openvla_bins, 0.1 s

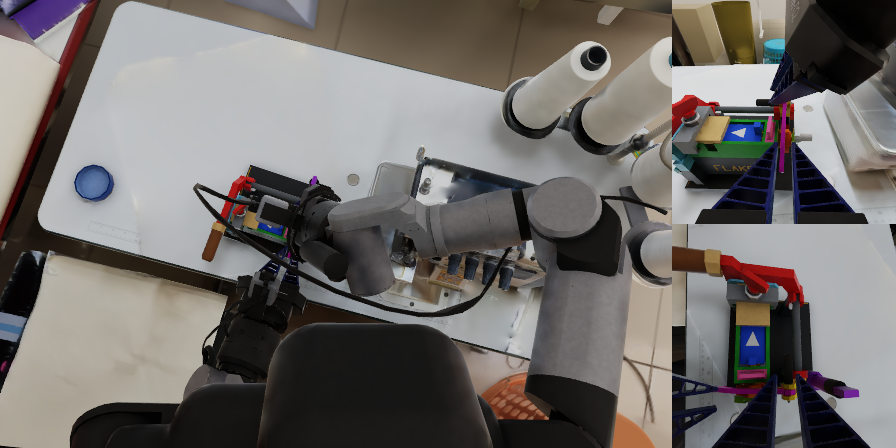R -72 -24 1041, -44 -19 88, 31 -95 -5, 21. L -82 51 1044, 31 -82 47, 95 32 -6, 16. Camera 1159, 0 -18 -98

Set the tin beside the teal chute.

130 132 127 128 126 127 53 125 128 128 129 125 132 143
